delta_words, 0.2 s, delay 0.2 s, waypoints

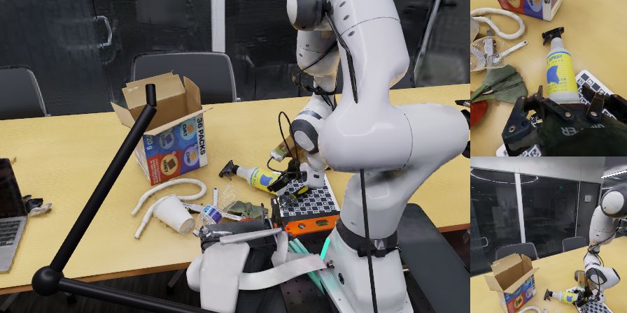R 141 870 1017, -50 78 38, 59 -1 80, 88. Camera 922, 0 60 80, 100 0 0

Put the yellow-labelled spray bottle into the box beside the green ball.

R left 2 down 9 away 2 tipaway 1 ccw 1 tipright 1
